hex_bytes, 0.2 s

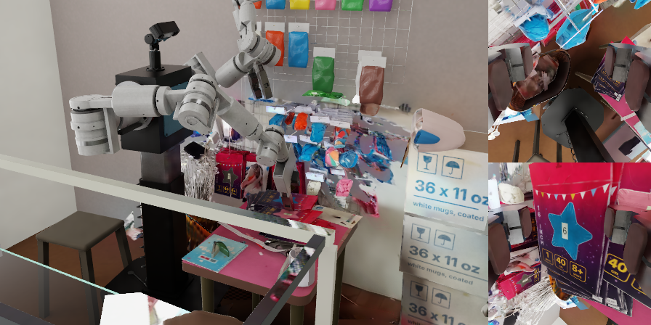R 201 813 1827, 22 79 58, -28 62 -73, 101. L 89 488 2235, 28 95 -11, 33 -20 -92, 102. Camera 886, 0 34 94, 100 0 0

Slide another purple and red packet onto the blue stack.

80E7FB8047FE7FB7FB000800800800800800800000
